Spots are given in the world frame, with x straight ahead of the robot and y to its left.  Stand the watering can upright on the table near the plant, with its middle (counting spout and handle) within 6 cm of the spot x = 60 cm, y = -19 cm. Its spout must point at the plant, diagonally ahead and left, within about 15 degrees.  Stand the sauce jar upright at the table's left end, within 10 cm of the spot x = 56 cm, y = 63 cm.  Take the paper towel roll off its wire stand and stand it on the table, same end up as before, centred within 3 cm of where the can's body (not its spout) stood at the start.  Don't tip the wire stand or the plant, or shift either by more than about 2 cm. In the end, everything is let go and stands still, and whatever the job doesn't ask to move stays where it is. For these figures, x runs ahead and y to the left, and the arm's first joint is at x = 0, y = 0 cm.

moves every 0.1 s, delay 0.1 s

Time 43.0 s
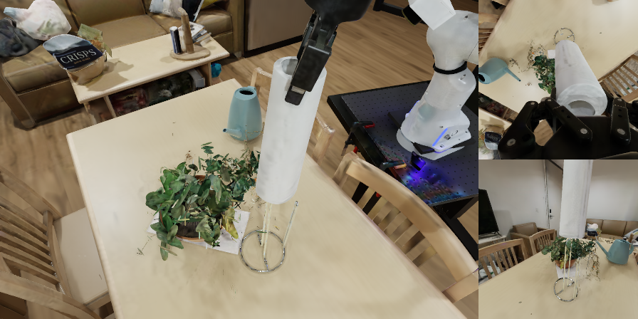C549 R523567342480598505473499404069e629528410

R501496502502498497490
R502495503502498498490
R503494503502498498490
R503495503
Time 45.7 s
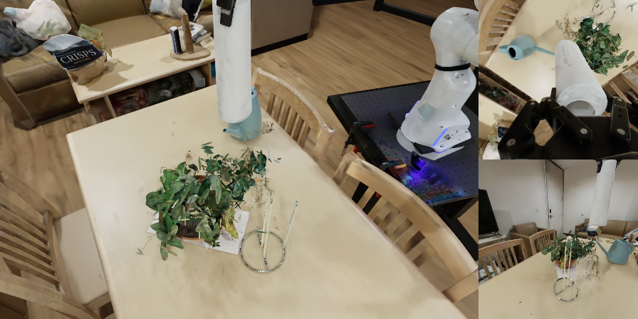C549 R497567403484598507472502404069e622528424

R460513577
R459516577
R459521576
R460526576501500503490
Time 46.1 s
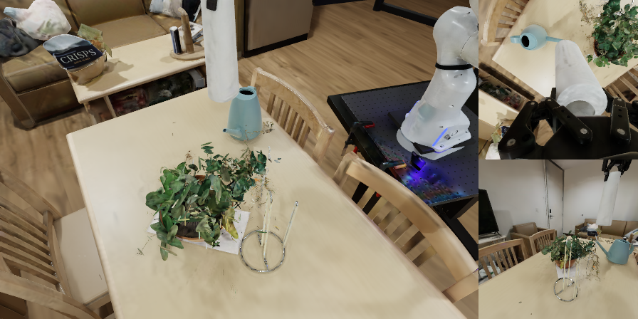C549 R489571427484599506472502404069e617530429

R463532575501501503490
R465537574501501503490
R469543571501500503490
R472548570501500503490
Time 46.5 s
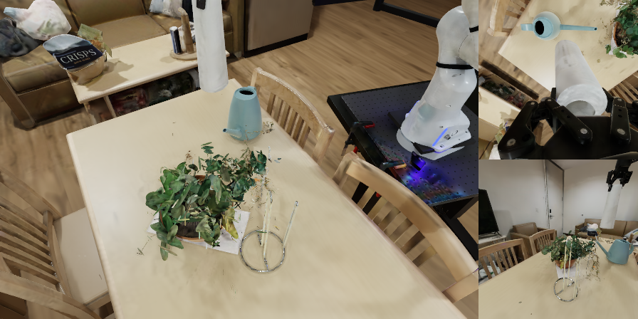C549 R480581451484599506471501404069e609535435

R476554567501500503490
R480558564502500503490
R485563560502500503490
R489567557
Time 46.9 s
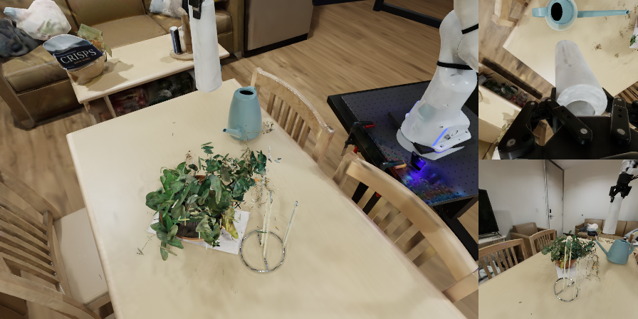C549 R474597472483598506470501405069e603541441

R493570554
R495571553
R496568545
R496565537
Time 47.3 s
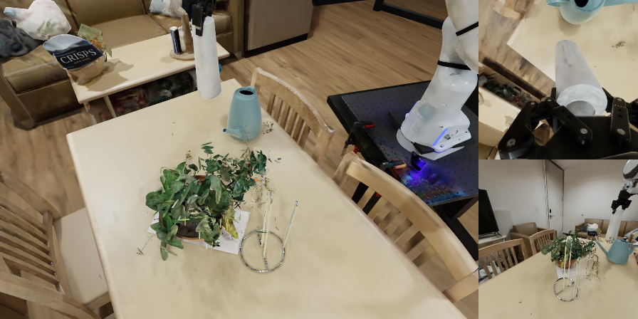C549 R472619489483598507470502405069e598547445

R496557523
R496550512
R497537504
R498526500
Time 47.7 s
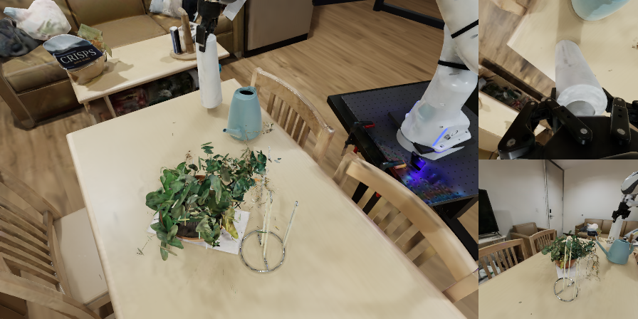C549 R472639497483598507470502405069e593553449

R498518499
R499514500
R500510500
R500508501
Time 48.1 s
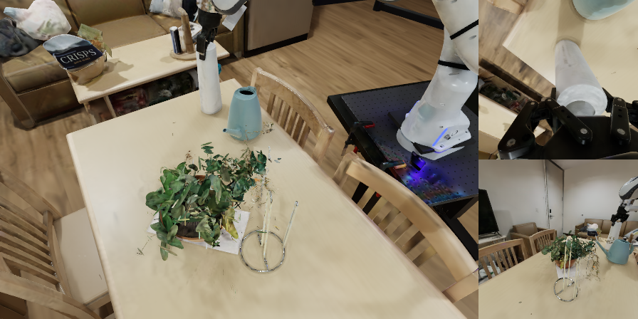C549 R471643497483598507470502405069e592555449

R501506501
R501506501
R501506501
R501506500
R501506500500500502519
R502506500500501501518
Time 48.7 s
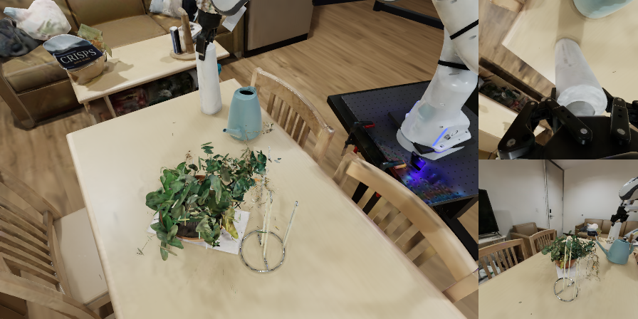C549 R471644497482598507470501405069e592555449

R503506500500500501519
R502505500500500501512
hold
R501498499
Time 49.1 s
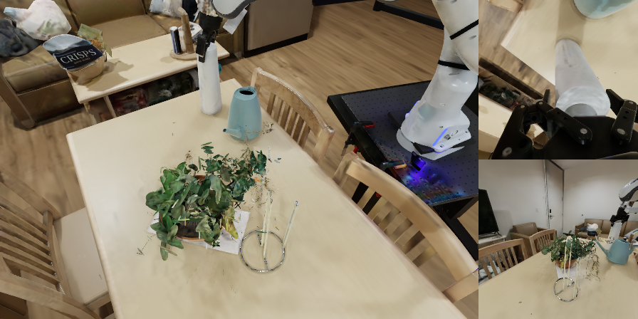C549 R471646497482598507470501405088e592555449

R500496499
R501495499
R501496499
R501496499
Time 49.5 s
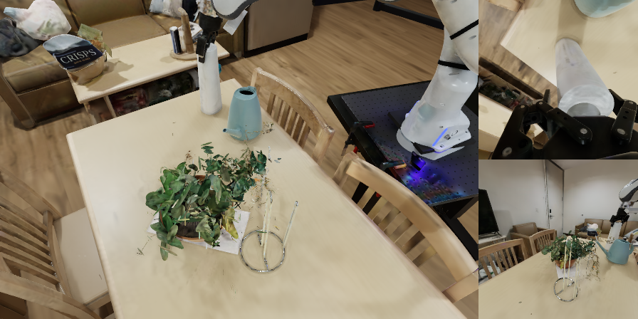C549 R471646497481598507470501405088e592555449

R502498499
R502499499
R502501499
R502501499
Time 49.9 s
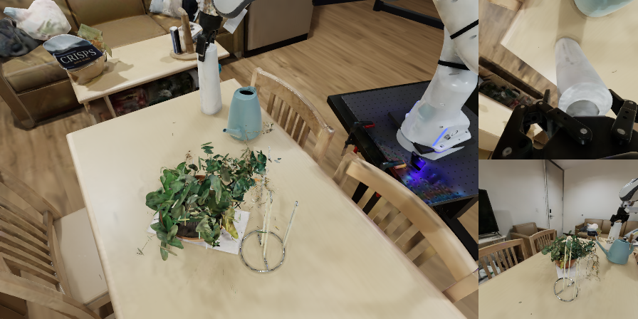C549 R471645497481598507470501405088e592554449

hold
hold
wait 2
R501490500
R501481500
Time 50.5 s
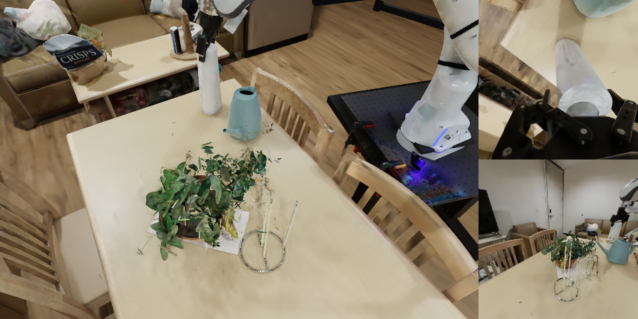C549 R471645497481598507470501405088e593554449

R503463499
R505449499
R507439499
R508435500
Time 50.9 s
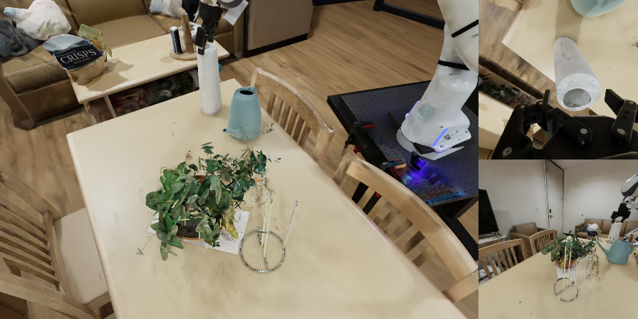C549 R472636496479598505470499405088e595551449

R508446502503501498500
R507459503504501497500
R504479504504501497500
R502493505504502497500
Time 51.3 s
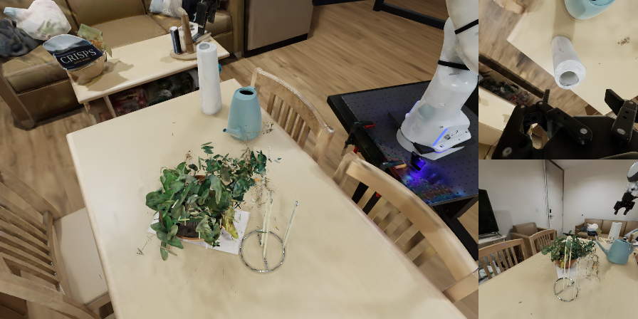C549 R474619494478598504471497404088e600545448

R500500507504502497500
R500502507504502497500
R500502507504502497500
R499502507504502497500
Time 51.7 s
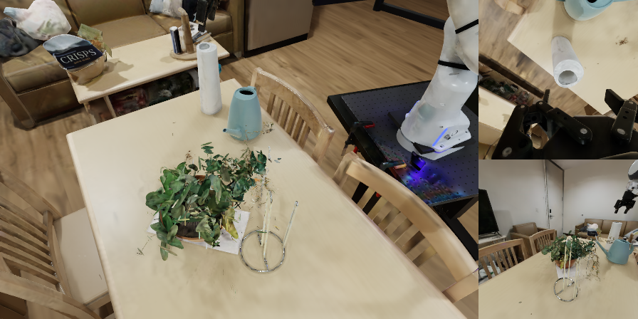C549 R474617494479598504472498404088e600544448

R498502506504502497500
R496501505503502498500
R495501503
R496501502
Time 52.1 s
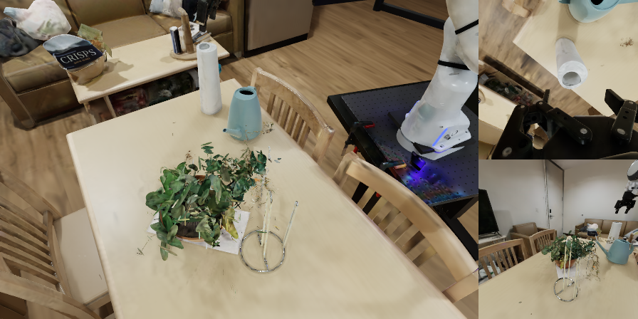C549 R475618495481598507471501404088e599545448

R498501501
hold
hold
hold
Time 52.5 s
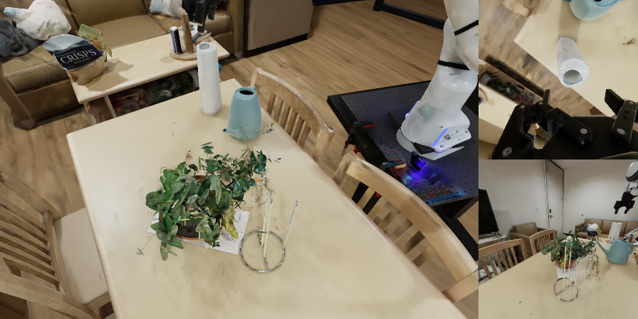C549 R473618496482598508470502405088e598547448

hold
hold
hold
hold
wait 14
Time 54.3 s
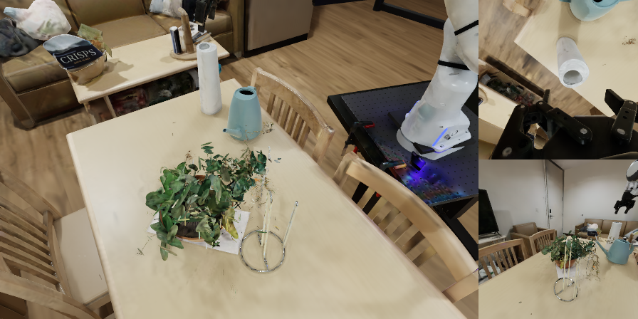C549 R474618496482598508470502405088e598546448

hold
hold
hold
hold
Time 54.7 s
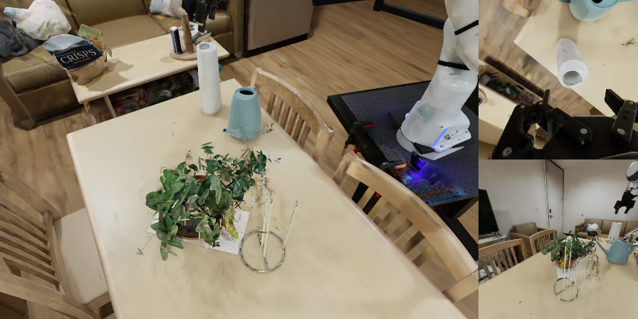C549 R474618496482598507470502405088e599546448

done
